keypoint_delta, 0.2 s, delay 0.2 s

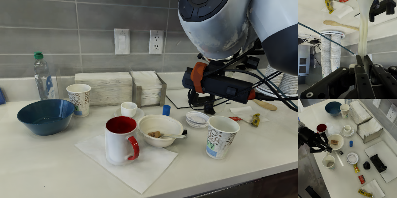R 241 134 506, 52 46 72, -82 1 58, 10. Camera 407, 3 44 90, 100 -7 0

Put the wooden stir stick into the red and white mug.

R463491484439498539450498518
